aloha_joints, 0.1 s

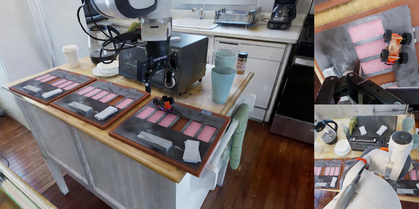R joints -47 15 20 -126 -9 140 87, 494 -250 115, 0 -1 -100, 96 -30 0, 88. Camera 1 -567 410, 71 47 -52, 54 -84 -3
[-0.814, 0.270, 0.348, -2.204, -0.151, 2.443, 1.511, 1.00]

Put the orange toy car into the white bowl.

[-0.787, 0.356, 0.334, -2.116, -0.171, 2.429, 1.590, 1.00]
